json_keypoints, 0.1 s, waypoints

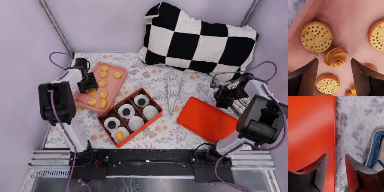R 290 -388 73, 28 42 -86, 84 -54 2, 34. L 397 359 46, 35 15 -93, 39 -92 0, 55. Camera -123 11 857, 51 2 -86, 1 -100 -2
{"right": {"points": [256.4, -438.0, 176.7, 267.8, -373.5, 72.6, 313.2, -402.8, 73.5]}, "left": {"points": [355.7, 341.7, 157.0, 411.9, 324.5, 45.9, 382.7, 393.7, 45.8]}}

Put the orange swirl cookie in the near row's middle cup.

{"right": {"points": [256.2, -437.2, 176.8, 267.6, -372.8, 72.7, 312.4, -402.2, 73.2]}, "left": {"points": [355.1, 341.3, 148.6, 411.1, 324.6, 37.4, 382.0, 393.2, 37.4]}}
